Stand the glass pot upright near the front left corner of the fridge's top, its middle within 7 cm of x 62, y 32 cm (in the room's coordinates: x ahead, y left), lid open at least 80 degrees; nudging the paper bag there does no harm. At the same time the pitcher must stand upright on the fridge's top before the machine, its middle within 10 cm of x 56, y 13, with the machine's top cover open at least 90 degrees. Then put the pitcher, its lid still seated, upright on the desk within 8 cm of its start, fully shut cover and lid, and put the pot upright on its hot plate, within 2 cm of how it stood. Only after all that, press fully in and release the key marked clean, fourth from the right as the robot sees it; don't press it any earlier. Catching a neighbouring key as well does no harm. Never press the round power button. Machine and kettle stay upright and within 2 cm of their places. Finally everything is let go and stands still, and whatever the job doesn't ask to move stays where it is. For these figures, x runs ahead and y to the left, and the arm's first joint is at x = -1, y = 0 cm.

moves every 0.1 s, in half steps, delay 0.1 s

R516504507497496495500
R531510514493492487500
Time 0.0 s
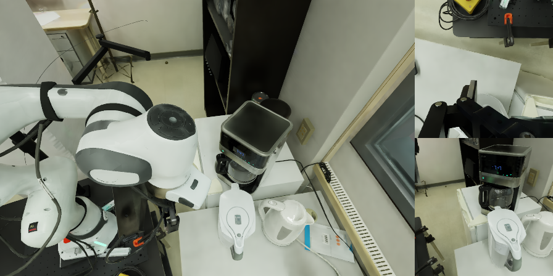C552 R470641299479598496461496592088e364566297

R556518525487484478500
R574524532482478471500
R562522526483480475500
R567524527482480473500
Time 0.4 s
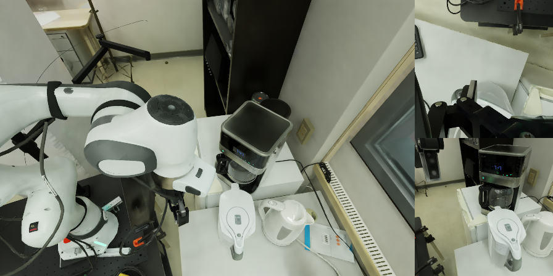C552 R477643302489599491455503589088e364566298

R575524528482480469500
R564518524484484473500
R567520527482482471500
R574522532482480469500
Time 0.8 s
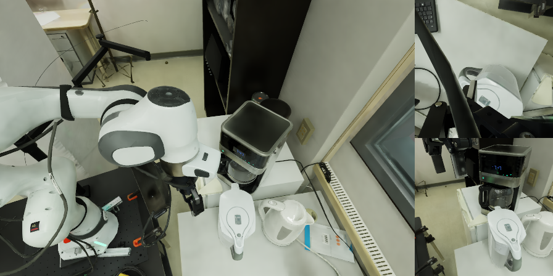C552 R488646307505598482446518582088e366565299

R562518526484484473500
R567522531484484471500
R576522534484482469500
R565518528486484472500
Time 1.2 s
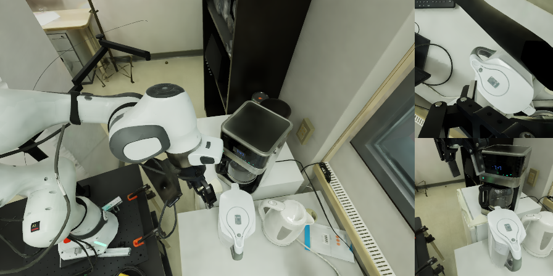C552 R497649311519595476442531576088e368564300

R567520531484482473500
R574520534484480469500
R563516528486484472500
R562518533486482472500
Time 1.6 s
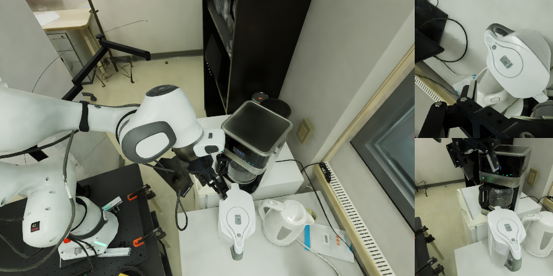C552 R507651316535589472440545566088e372563302

R566514536484478469500
R570510543483472465500
R565508550483468465500
R556502554485466466500
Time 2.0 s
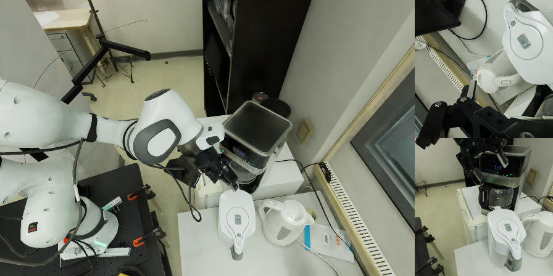C552 R517653322552580470441560554088e377562306

R548496556485466466500
R537488560487464468500
R529482564488462470500
R519472565488460472500
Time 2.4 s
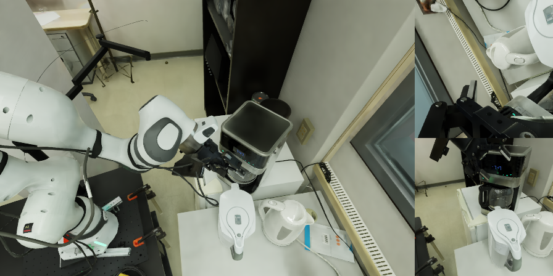C552 R523652331570566474443574536088e381561310

R514464569488460472500
R510458571488458472500
R508454570489458474500
R506462550492470481500
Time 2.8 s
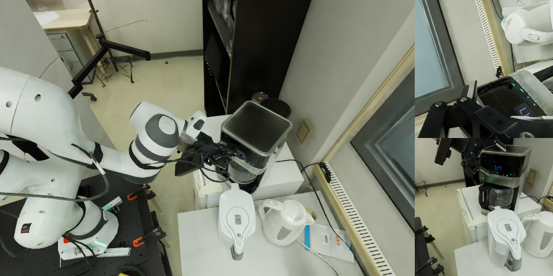C552 R525648342584552488450585516088e381561312

R505462546495474485500
R501464547495476485500
R500466549497476484500
R500468543497478486500
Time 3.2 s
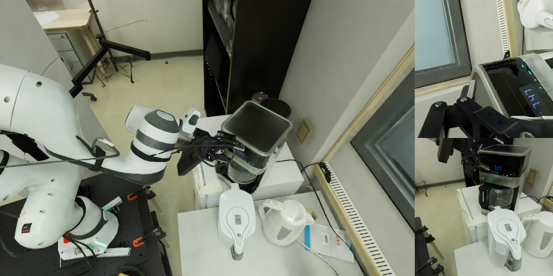C552 R525645348589545497455589505088e381561312

R502474528500484490500
R502476520500488492500
R502478518500488492500
R502476520498488492500
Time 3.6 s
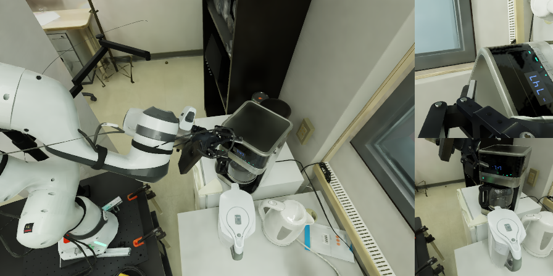C552 R525643351591542502458591501088e381561311

R502476522498488492500
R502474522500488492500
R504476518500490492500
R502480512501492494500
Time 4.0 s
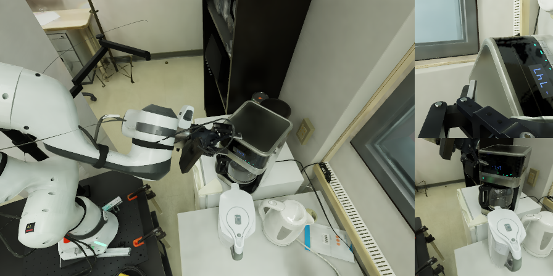C552 R525642354592540506460592497088e381561310

R504484507501496496500
R505484503
R505484503
R505486503
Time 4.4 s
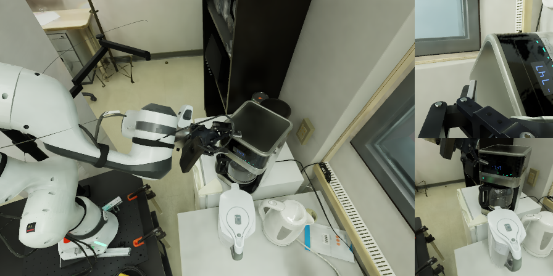C552 R525641355592539507461592496088e381561310

R502488502
R500492502
R500494500
hold
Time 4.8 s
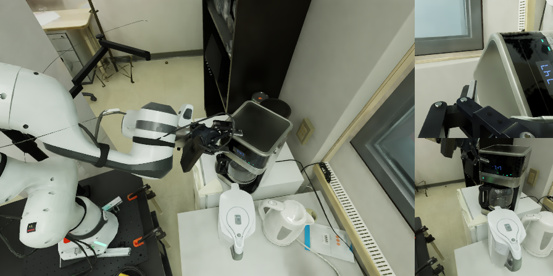C552 R525640355592538508462593496088e381561309

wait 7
R503502505
R506502511
R514500518
R519498523
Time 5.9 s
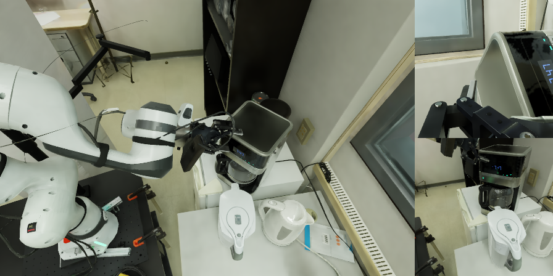C552 R525639356592537509463593496088e381561309

R522500526
R524504526
R524508526
R526510525
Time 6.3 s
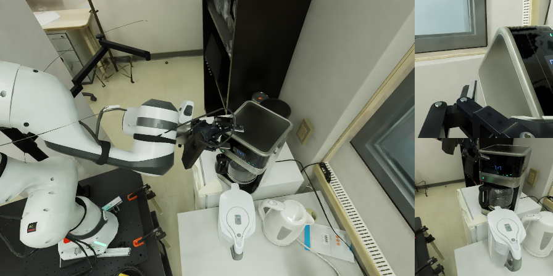C552 R526638358593537510463593497088e381561310

R527510525
R525510522
R522510516
R518510511
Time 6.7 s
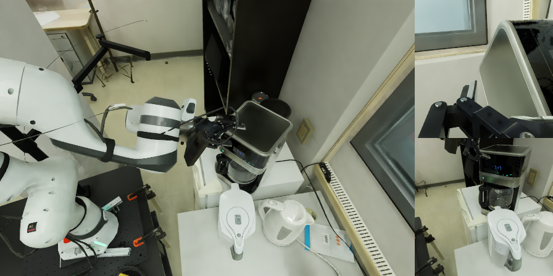C552 R528638360592537510463593498088e384561310

R516508509
R514508507
R512508508
R509508504
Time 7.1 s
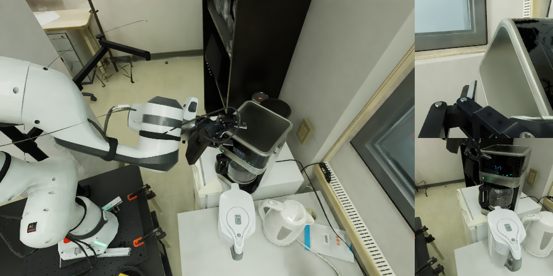C552 R529638361592537509463593497088e385561311

R506504501
R504500497
R504498499
R502496500
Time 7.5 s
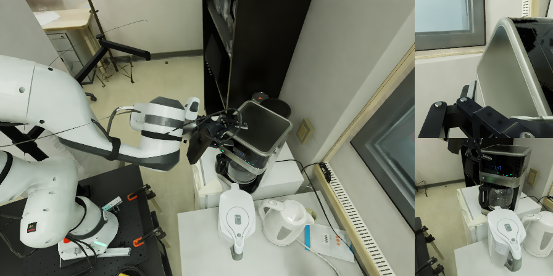C552 R530639362592538508462593496088e386561311

R502496500
R502496500
R502496500
R502496500
R502496500
R502496500
R502496500
R504492499
R504490501
R504482501
R507474503
R507466505
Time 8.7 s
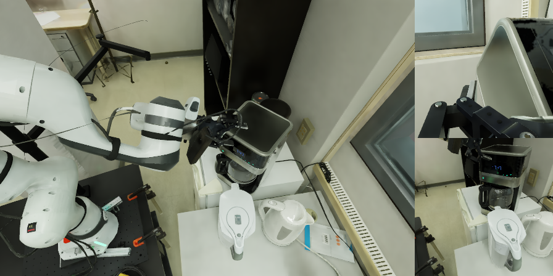C552 R530639362592538508462592496088e386561311

R507460507
R509444513
R508432521504496497500
R511410533505494495500
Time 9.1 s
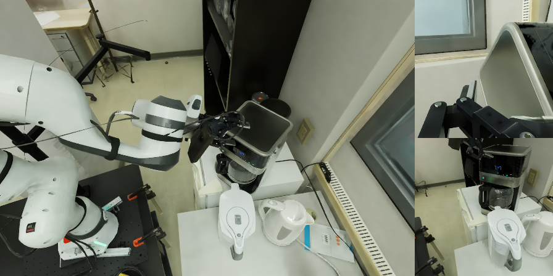C552 R532636360592539506461592496088e386561312

R513392542505492493500
R519376553504490491500
R521376555503490493500
R529382562501490494500
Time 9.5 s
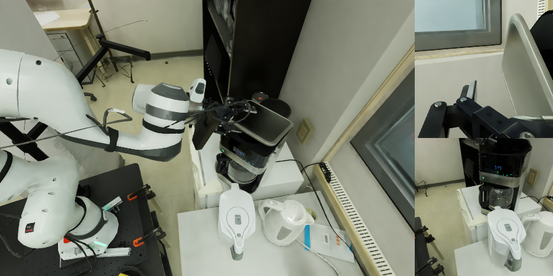C552 R536620367593535508465594497088e386561312

R538386570501488496500
R552402585501488496500
R566414597501488496500
R571440598501488496500
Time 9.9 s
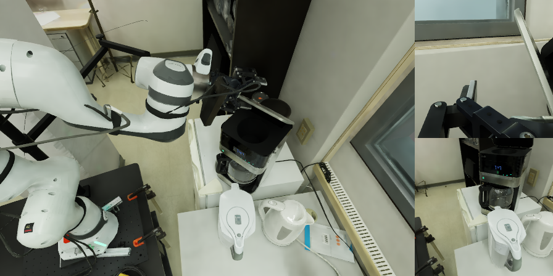C552 R542604375594531510469595497088e389561313

R572460594501490496500
R570474586502492498500
R551486563
R544492558500496498500
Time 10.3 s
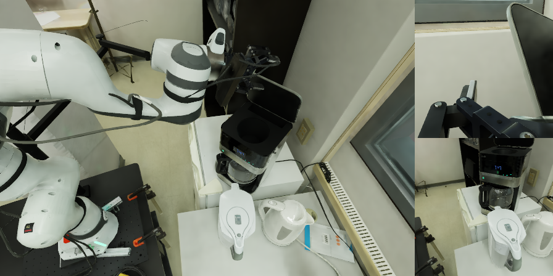C552 R552596389595529515471596497088e401562316

R539496553
R535496552499496496500
R530496549
R527496542
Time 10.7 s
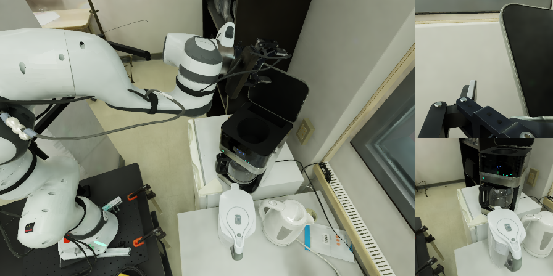C552 R557596394595528516472596497088e408563318

R521498535
R516498529
R513500526
R511500524497498496500
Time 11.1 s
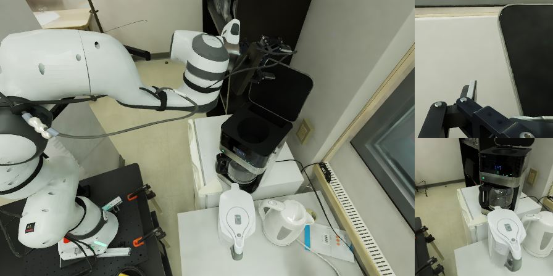C552 R561595399595528517472596497088e413564319

R509500525
R509500523
R506500519
R501500514
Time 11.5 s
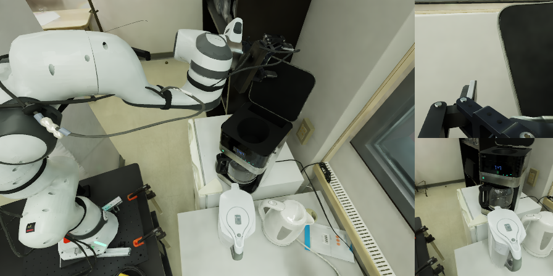C552 R563595401594528517472596497088e415565320

R498500511
R496500509
R495498507
R495498507
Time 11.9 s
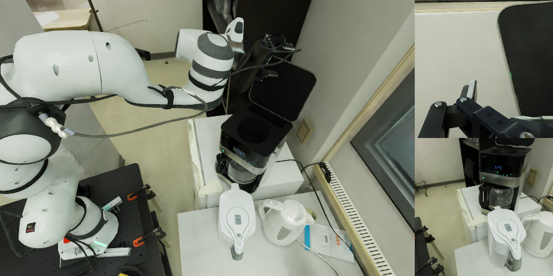C552 R563596402594528517472596497088e416565320

R495498505
R496500503
hold
R501500496
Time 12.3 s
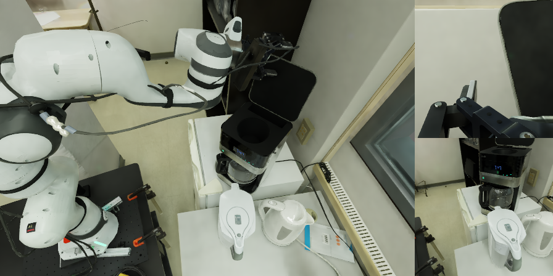C552 R563595403595527517474596495088e416565320

R501500496
hold
hold
hold
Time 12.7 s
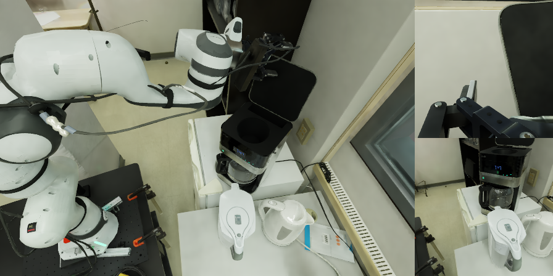C552 R563595402595527517474596495088e416565320

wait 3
R491508477496504499460
R483516455490508500460
R473526428484514499460
R461532410478518500465
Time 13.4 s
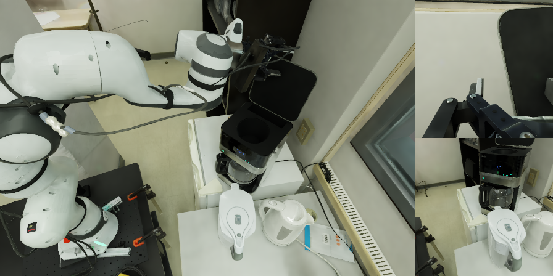C552 R563597399595527514474596493063e414565320

R451532398473520499475
R453524418478514500485
R451524416478514500500
R451528408474516501500
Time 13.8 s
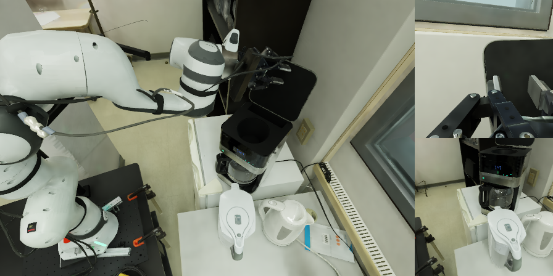C552 R560601389596527505474596487038e409563318

R451534398471518500500
R456528415476514501500
R454530413474514501500
R453530407472514502500
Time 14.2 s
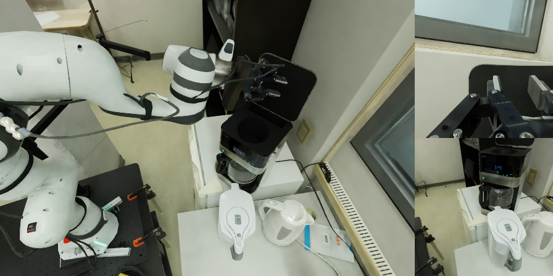C552 R557604379596527496473594480038e403562317

R451534400470516502500
R457528417476514501500
R454530415476514501500
R454534411474514501500
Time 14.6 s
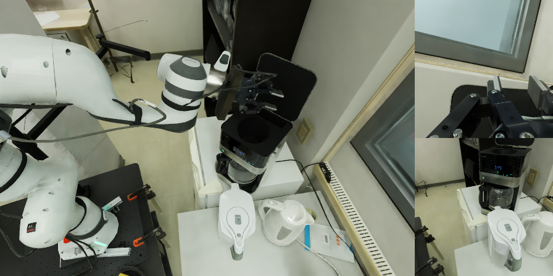C552 R553608368596526486471592473038e398561315

R450540402470514502500
R458534421476510501500
R456536421476510501500
R455540417474510501500
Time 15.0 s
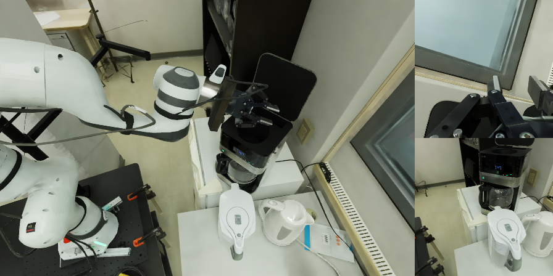C552 R549613356595523477470588464038e393561314

R451546408471512500500
R458536425478508500500
R456540425480508500500
R456544423479508498500
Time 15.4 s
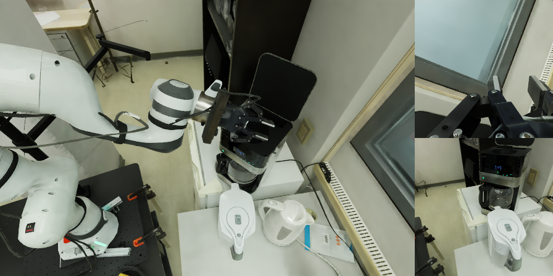C552 R545619348594521472468584456038e390561314

R452552416477508496500
R458544433481506498500
R458546431482506500500
R455548429481506498500
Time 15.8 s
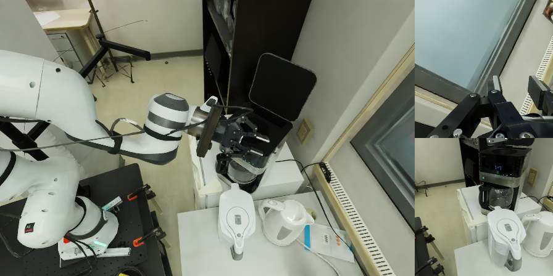C552 R541626338593516467468579448038e388561313

R454556422479506496500
R458548435483504497500
R458552435483504497500
R458554433481502498500
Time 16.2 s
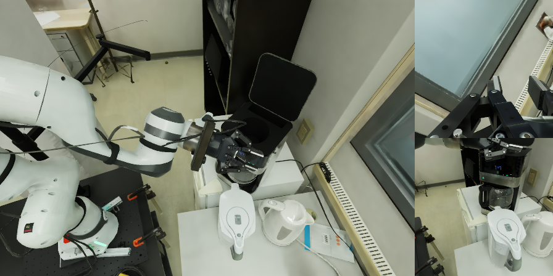C552 R538633331593512465468575442038e388561313

R455562427479502496500
R461552438483502497500
R461556438484502499500
R463562436482502500500
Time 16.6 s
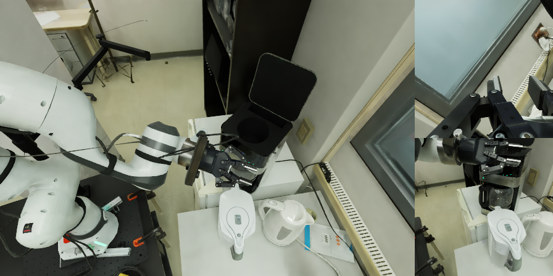C552 R534641322593507464470569434038e388561313

R463572428477502498500
R469562439484504499500
R469568439484502499500
R469568437482502500500
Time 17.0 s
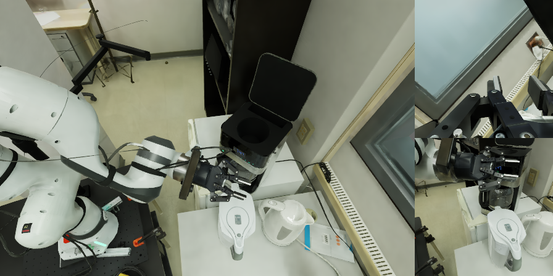C552 R530649315593502464471563428038e392561313

R465576429479502498500
R469566439484502499500
R469568439484502501500
R469570437482502500500
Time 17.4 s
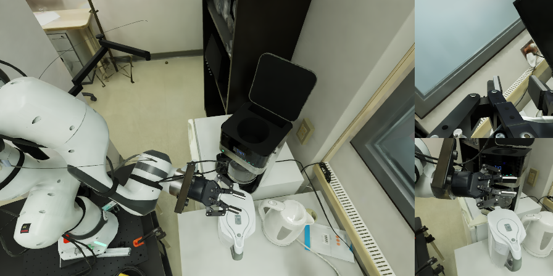C552 R526657307593497464472556422038e399561313

R465576429480502500500
R469566439484504501500
R469570439484504501500
R469570437482502500500
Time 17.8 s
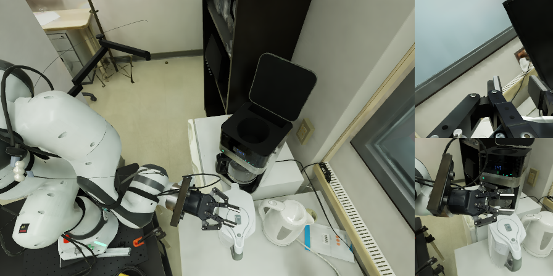C552 R523666300593492465473549417038e409563312

R463578430480502500500
R467568439484502501500
R467574439484502503500
R467574439482502502500
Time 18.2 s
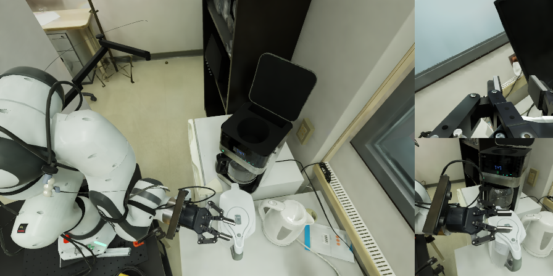C552 R520674293594488467474541412038e422567310

R465576436480502502500
R460586435477502507500
R459594439476500511500e605570503
R465578450478500513500e584560520
